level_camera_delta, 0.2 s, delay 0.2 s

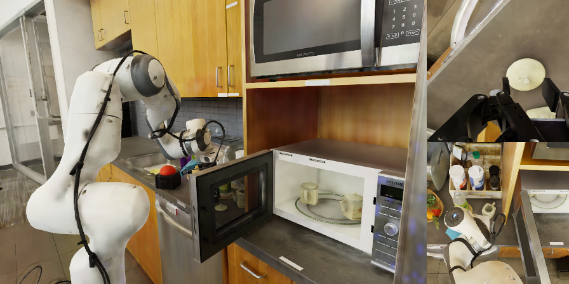R -2 448 1076, 23 97 -4, 15 0 99, 43. Camera 504, -1 19 98, 100 4 0

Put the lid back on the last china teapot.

R508529504500500500501
